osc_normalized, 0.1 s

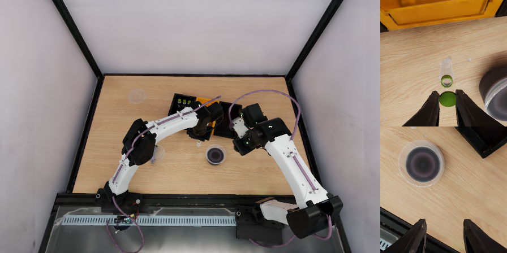R 227 -183 208, 19 17 -97, 64 -77 -1, 35. L 304 -20 91, 9 -2 -100, -22 -98 1, 15. Camera -133 -22 968, 49 5 -87, 11 -99 0

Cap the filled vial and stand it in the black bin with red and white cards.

[0.000, 0.000, 0.000, 0.000, 0.000, 0.000, 0.24, 0.004, 0.001, -0.017, 0.000, 0.000, 0.000, 1.00]
